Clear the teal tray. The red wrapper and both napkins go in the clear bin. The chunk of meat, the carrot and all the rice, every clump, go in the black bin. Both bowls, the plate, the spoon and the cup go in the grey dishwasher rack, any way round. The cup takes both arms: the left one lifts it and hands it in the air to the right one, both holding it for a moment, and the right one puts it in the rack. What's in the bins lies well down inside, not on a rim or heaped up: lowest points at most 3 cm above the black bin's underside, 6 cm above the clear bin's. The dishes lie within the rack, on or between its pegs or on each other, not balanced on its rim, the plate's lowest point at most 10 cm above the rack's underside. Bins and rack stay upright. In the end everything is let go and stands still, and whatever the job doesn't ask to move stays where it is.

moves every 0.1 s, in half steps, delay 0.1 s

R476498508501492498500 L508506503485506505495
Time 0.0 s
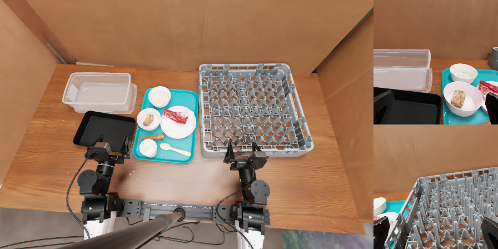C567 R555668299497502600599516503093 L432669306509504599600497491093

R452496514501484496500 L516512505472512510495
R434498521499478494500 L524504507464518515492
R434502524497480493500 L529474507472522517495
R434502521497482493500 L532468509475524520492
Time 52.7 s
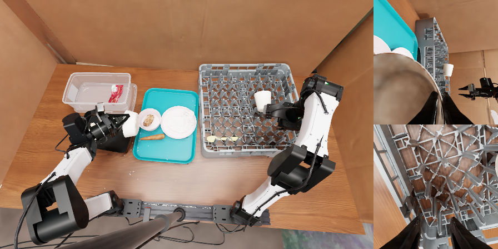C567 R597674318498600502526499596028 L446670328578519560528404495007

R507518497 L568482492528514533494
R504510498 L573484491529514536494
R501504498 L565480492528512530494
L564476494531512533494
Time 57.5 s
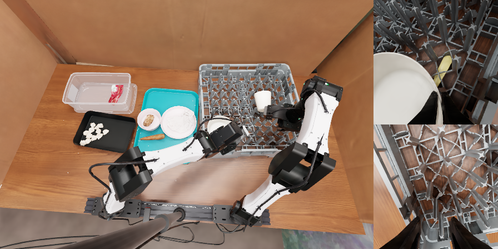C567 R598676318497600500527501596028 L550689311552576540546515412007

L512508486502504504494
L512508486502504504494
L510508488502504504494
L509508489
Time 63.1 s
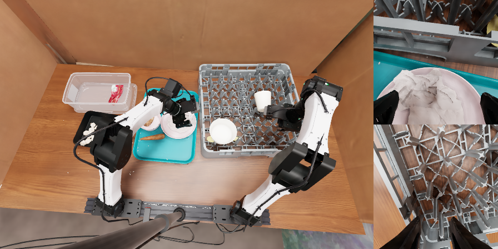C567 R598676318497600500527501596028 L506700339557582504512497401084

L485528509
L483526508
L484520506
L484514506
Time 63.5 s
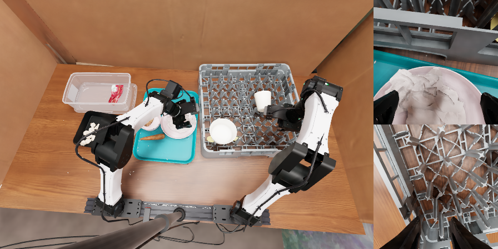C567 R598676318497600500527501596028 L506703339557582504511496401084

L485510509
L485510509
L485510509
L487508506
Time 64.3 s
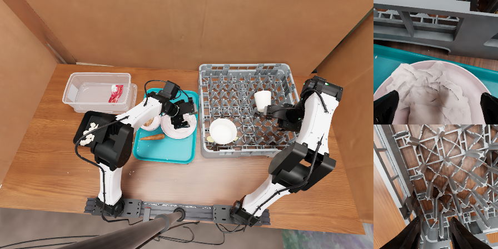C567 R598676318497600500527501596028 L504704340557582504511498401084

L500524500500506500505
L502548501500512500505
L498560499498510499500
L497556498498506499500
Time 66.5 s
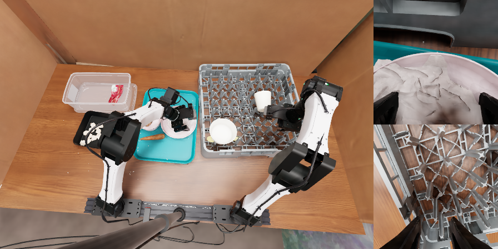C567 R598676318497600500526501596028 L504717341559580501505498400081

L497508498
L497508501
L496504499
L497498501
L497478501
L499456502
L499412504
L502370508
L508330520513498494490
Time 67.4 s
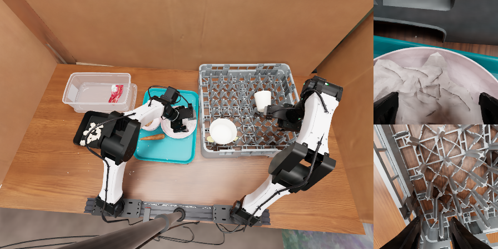C567 R598676318497600500526501596028 L502715336554584493505488401081

L518338534522498488490
L526352541530500484490
L522336532525500483490
L516358523520500487490
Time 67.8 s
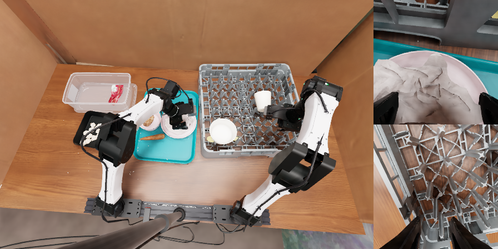C567 R598676318497600500526501596028 L501705337552585492506487401080

L520348528525500483490
L520342525525500483490
L517356521523500484490
L519372522525500483490
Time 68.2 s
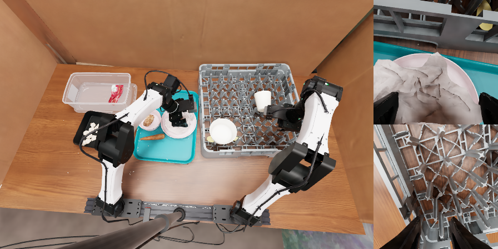C567 R598676318497600500526501596028 L502697339552585493506488401080

L517390518523500484490
L516398513522500485490
L514398514522500485490
L514400514522500485490
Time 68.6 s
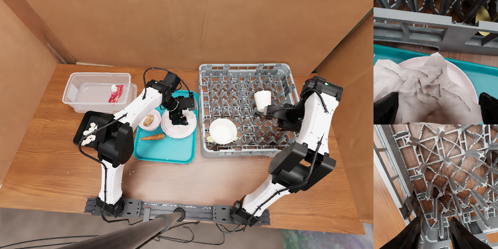C567 R598676318497600500526501596028 L502695339553585494506489401080

L514406512519500486490
L511428505515502488490
L507460500507502493490
L505490496
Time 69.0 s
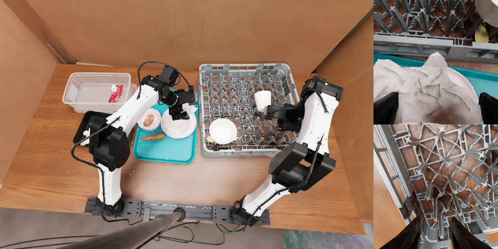C567 R598676318497600500526501596028 L504683342558582502506498400080

L502504497
L501506496
L501506498
L501506498
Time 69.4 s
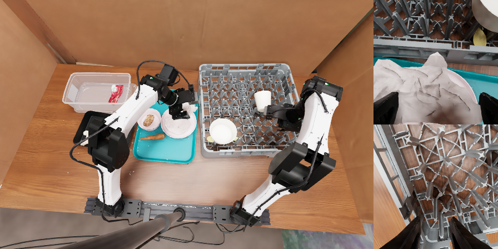C567 R598676318497600500526501596028 L504683341558581502506498400080

L500506500
L498506499
L500506500
L500506500
L498506499
L500506500
L473494508499490502490
L447480518501482503490
L424470524499474504490
L435470519501476503490
L433466518502474504490
L430468516501474506490
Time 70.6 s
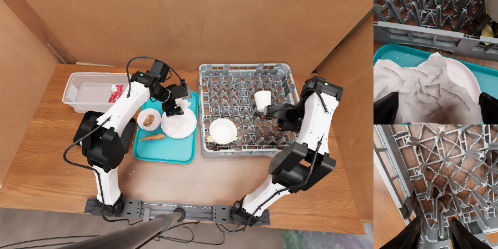C567 R598676318497600500526501596028 L495678345558581508516498401080

L416468519500468507490
L426474518500472507490
L426472518500472507490
L424472517500472507490
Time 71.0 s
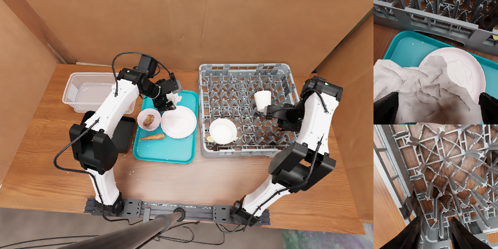C567 R598676318497600500526501596028 L485674349555583514529498404080

L413464526503468507490
L429460525505472503490
L429452528507472504490
L426448528508470506490
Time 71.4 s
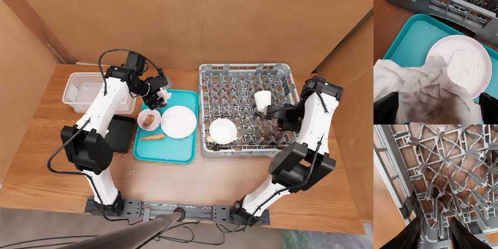C567 R598676318497600500526501596028 L474672351551584519541496409080

L416444533508466506490
L429452528508472506490
L427450526508472506490
L425450527508470506490
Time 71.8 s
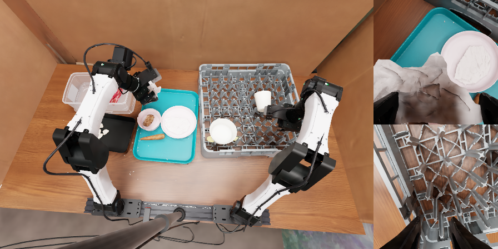C567 R598676318497600500526501596028 L464667355546585526553497415080

L413446531508466506490
L426456525507472507490
L427462526506472506490
L424466529503470507490
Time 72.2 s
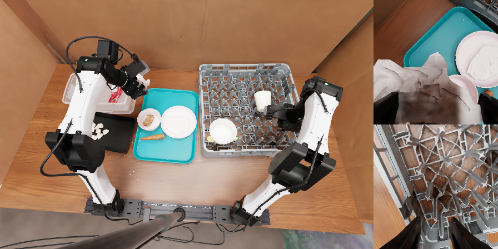C567 R598676318497600500526501596028 L453661359541585534564500423080

L410468534503466507490
L424486531500472507490
L424508531496470507490
L419516535494468506490
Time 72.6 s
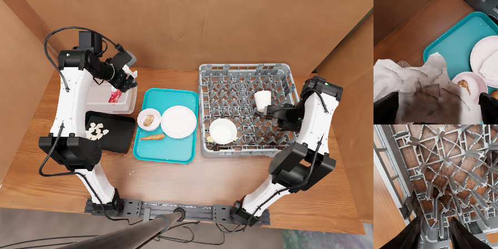C567 R598676318497600500526501596028 L443653363535584542573504432080

L412516535496466507490
L405524535496464507490
L406534534496464507490
L404542537496464507490
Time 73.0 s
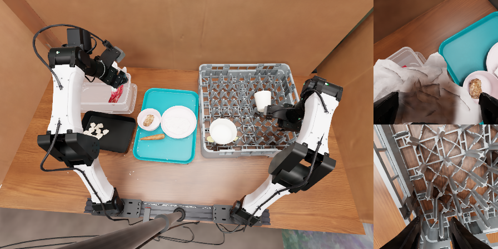C567 R598676318497600500526501596028 L431654367527585546583504444080

L421538532497470508490
L421540532496470507490
L417542531498468506490
L404548537498464506490
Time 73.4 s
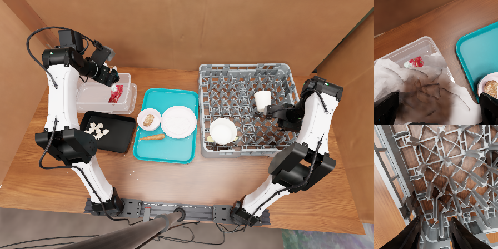C567 R598676318497600500526501596028 L420657371519584550589506455080

L419546525494468506490
L420558524491468506490
L417556531494468506490
L404550533498464506490
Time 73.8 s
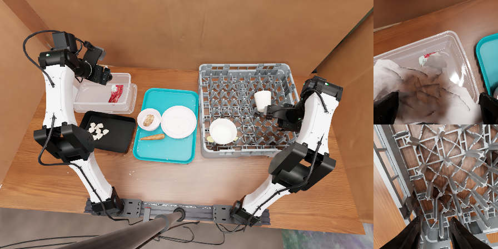C567 R598676318497600500526501596028 L410662375511585551594507468080

L416540526498468506490
L422544523498470506490
L426550525498472506490
L423568526498472506490
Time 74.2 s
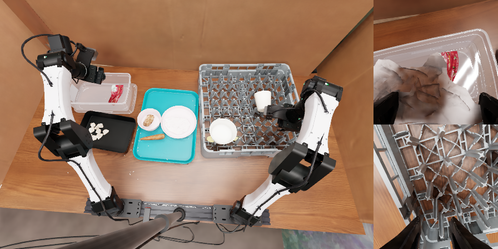C567 R598676318497600500526501596028 L400667379503585553598509480080

L421586522496470507490
L424602514492470504490
L441598502487474501490
L452610500486478500490
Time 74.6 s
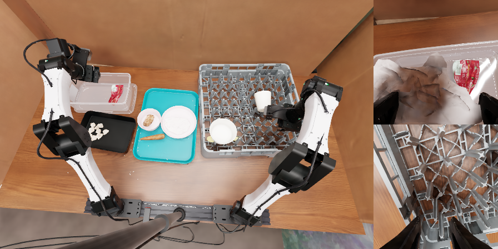C567 R598676318497600500526501596028 L390674383496583555599511491080

L456614502489482502490
L457624503489482502490
L463612495487484501490
L468616493486488500490
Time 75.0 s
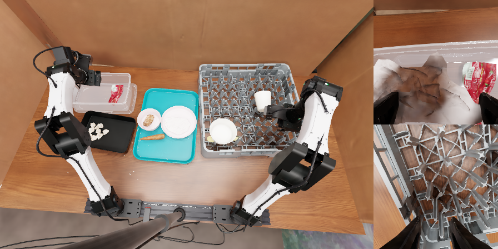C567 R598676318497600500526501596028 L387686385493583555599511496080

L472618496489490502490
L473628497489490502490
L477616487486492500490
L478608486486492500490
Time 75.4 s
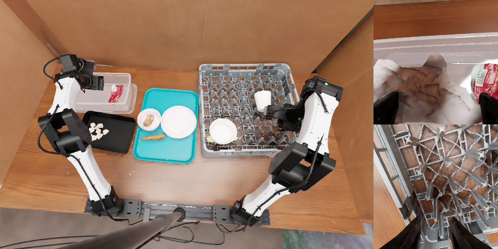C567 R598676318497600500526501596028 L386698387492583555599511497080

L479598488489492502490
L479588488492492502490
L481588485489492502490
L482578483487492501490
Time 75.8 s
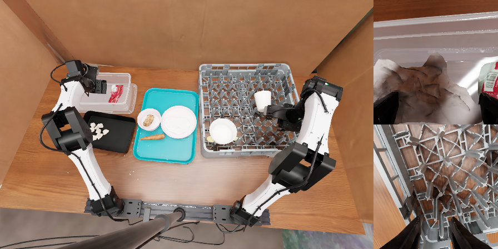C567 R598676318497600500526501596028 L385705388492583555599511497080

L482566483489492502490
L482556483490492501514
L482548483492492502513
L483548482492492502511
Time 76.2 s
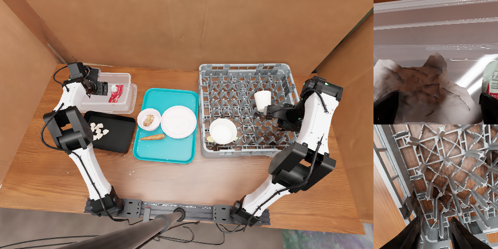C567 R598676318497600500526501596028 L385707388492584554599511497092

L483550482490492501500
L484542480489492502500
L486530481492494502500
L491488477494496501500
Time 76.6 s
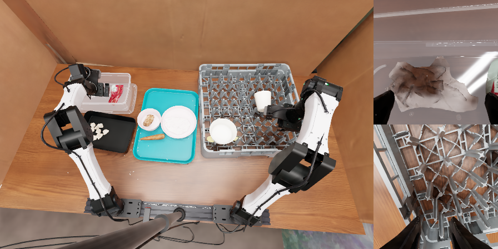C567 R598676318497600500526501596028 L384710387491585552599512498092

L495450475
L498402470
L498350474507498504500
L493348496514498507500
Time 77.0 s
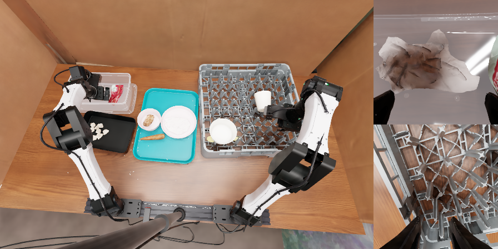C567 R598676318497600500526501596028 L386710379494591542600508498092

L488332507522498510500
L490338501519498508500
L492374497514498507500
L490398508519498508500
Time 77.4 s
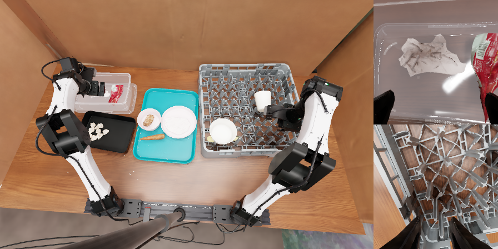C567 R598676318497600500526501596028 L386694378493589544600509498092

L492420509516498508500
L491434506513498506500
L491436506513498506500
L493436507513498506500
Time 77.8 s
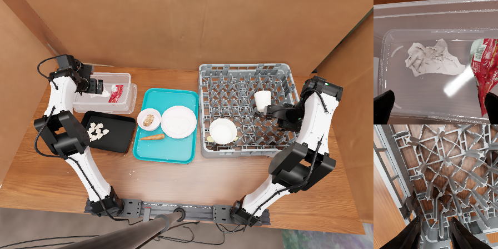C567 R598676318497600500526501596028 L385692378492589546600510498092

L493438507513498506500
L494452506509498504500
L496476502
hold
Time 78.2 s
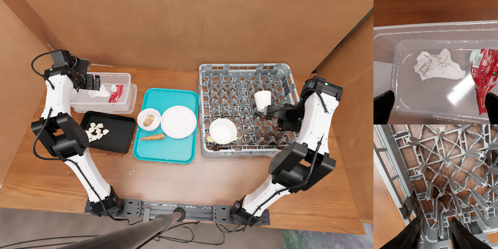C567 R598676318497600500526501596028 L385683380490585552599512500092

L499514497
L499514497
L501514498
L501514498
L501512498
L501512498
L501512498
L501512498
L501512498
L523512491494510501500
L545512482492518502500
L572510471489530505500
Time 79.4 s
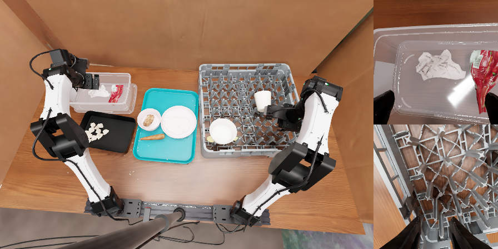C567 R598676318497600500526501596028 L385685378490586550599512499092

L590494468491538506500
L600472475497540508500
L604464477498544506500
L604472473497544505500
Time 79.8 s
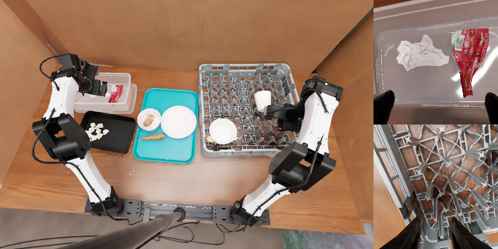C567 R598676318497600500526501596028 L396687373495589545598513484092

L597480473495542504500
L601486471495542504500
L604486470495544504500
L597484468495542504500
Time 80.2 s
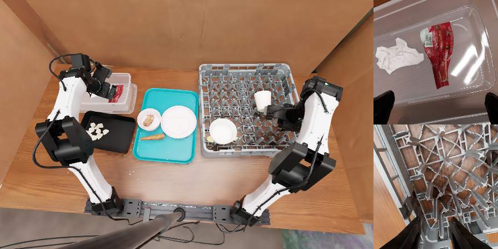C567 R598676318497600500526501596028 L409686369501592540593514466092

L600486468495544504500
L601488466495544504500
L596490467496542502500
L599494467496542502500
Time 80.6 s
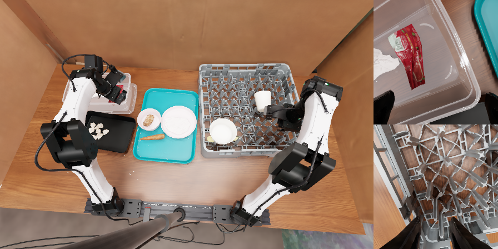C567 R598676318497600500526501596028 L422687364506594535585514449092

L598498464496542502500
L595498465494542501500
L596500463494542501500
L596500463494542501500
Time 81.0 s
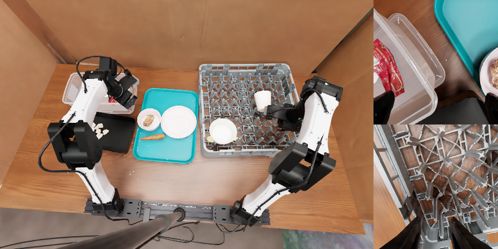C567 R598676318497600500526501596028 L435688360510595529574512434092

L592500462494540501500
L595500462494542501500
L596504460493542503500
L592506462492540502500
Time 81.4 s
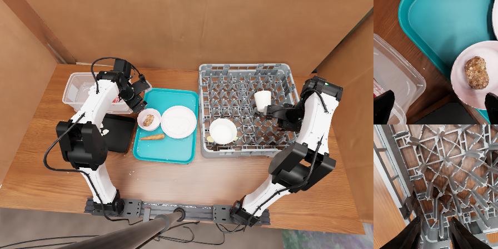C567 R598676318497600500526501596028 L448690355512597522561510422092

L592508462492540502500
L592512465492540502500
L591514471494540501500
L594516473493540500500
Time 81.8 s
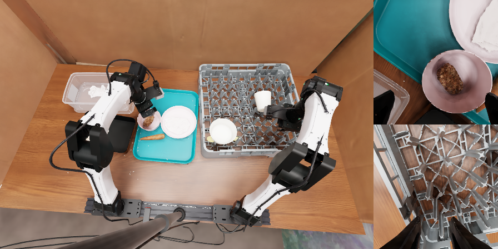C567 R598676318497600500526501596028 L460690348514598515546507412092

L594520473492540502500
L590522476490538501500
L594522473490540501500
L594522473490542501500
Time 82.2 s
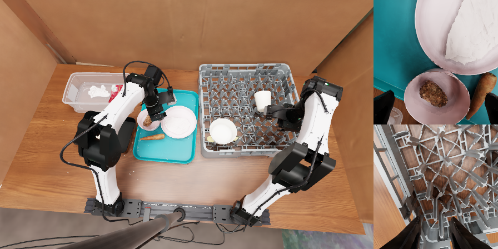C567 R598676318497600500526501596028 L472692344513599508531504405092

L594522473491540499500
L582530477493536500500
L566536479494530498500
L553536482494524498500
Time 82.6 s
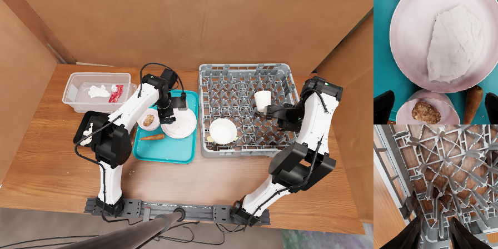C567 R598676318497600500526501596028 L483696341512599503515501401092

L543530485494520498500
L535530490495514497500
L530530494496512495500
L526530493498510496500
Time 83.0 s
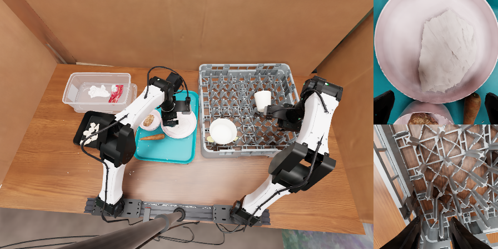C567 R598676318497600500526501596028 L485699340511599501511499401092

L525534490496510495500
L522540485494510498500
L520546480491510499500
L520546480491510499500
